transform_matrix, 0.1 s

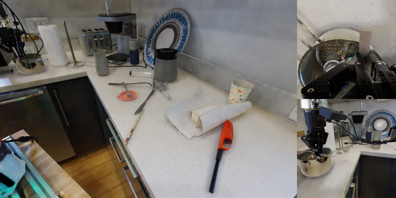R 346 621 126, 4 11 -99, -91 42 1, 14. Camera 67 -597 405, 68 48 -55, 57 -82 0
matrix: -0.421 -0.906 0.039 0.346 -0.899 0.423 0.110 0.621 -0.116 0.012 -0.993 0.126; gripper: 0.014

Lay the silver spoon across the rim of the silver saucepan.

matrix: -0.421 -0.905 0.058 0.347 -0.896 0.424 0.130 0.624 -0.142 0.003 -0.990 0.122; gripper: 0.000
